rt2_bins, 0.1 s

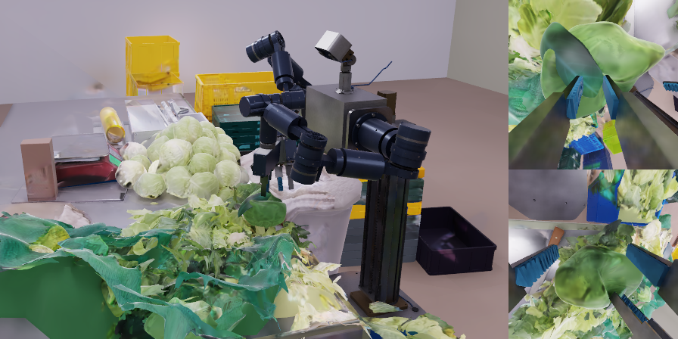R 240 47 168, 4 41 -91, -3 91 41, 85. L 338 100 184, 4 -4 -100, -63 -78 1, 24. Camera 953 1675 880, -32 -88 -34, -94 34 0

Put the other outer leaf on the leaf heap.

0 128 128 128 128 128 128 17 128 128 131 128 128 128 200
